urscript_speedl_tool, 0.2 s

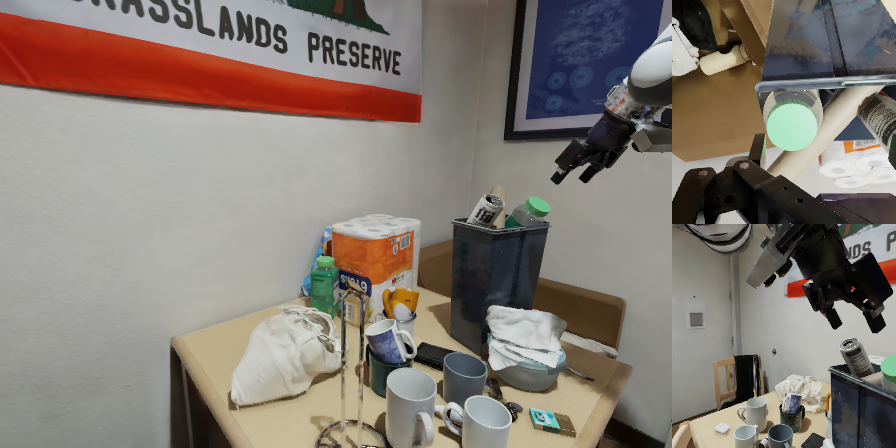R 541 54 761, -18 83 53, -94 1 -33, 88. Camera 526, 0 20 98, 100 -1 0

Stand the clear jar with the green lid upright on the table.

speedl(in_tool([-0.034, -0.035, 0.039, -0.01, -0.07, 0.09]), a=5)
rq_move(0)
